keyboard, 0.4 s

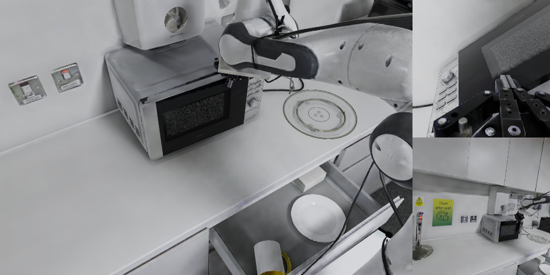R 73 630 819, -14 96 23, -99 -15 5, 1. Camera 869, 0 73 68, 100 0 0

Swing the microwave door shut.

> a5 w10 x1
